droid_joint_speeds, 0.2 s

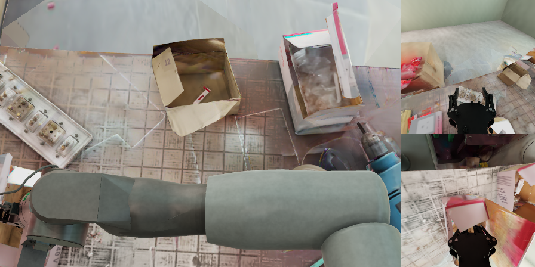R joints 75 -10 -99 -80 -12 7 55, 280 268 39, 5 45 -89, 11 88 45, 14. L joints 12 64 -22 -125 -81 54 13, 471 333 212, 80 -23 -56, -26 -96 2, 70. Camera 149 -22 949, 31 3 -95, 9 -100 0

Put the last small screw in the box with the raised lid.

[0.11, 0.16, 0.11, -0.28, 0.06, 0.08, 0.13, 0.76, 0.00, 0.00, 0.00, 0.00, 0.00, 0.00, 0.00, 0.00]
